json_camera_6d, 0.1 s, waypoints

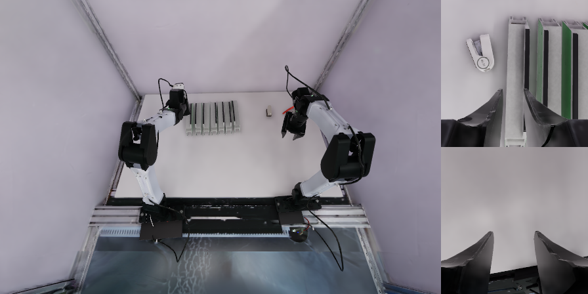R 332 -57 840, 10 27 96, 96 23 -17, 45. L -200 -210 964, -5 -45 89, 99 -12 -1, 19. Camera 852, -3 -49 -87
{"right": {"position": [0.332, -0.057, 0.840], "rotation": [0.266, -0.934, 0.238, 0.959, 0.231, -0.166], "gripper": 0.045}, "left": {"position": [-0.200, -0.210, 0.964], "rotation": [-0.105, -0.886, -0.452, 0.993, -0.115, -0.005], "gripper": 0.019}}

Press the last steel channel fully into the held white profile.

{"right": {"position": [0.331, -0.057, 0.840], "rotation": [0.269, -0.934, 0.237, 0.958, 0.234, -0.168], "gripper": 0.046}, "left": {"position": [-0.244, -0.149, 0.895], "rotation": [-0.087, -0.884, -0.460, 0.996, -0.090, -0.014], "gripper": 0.059}}
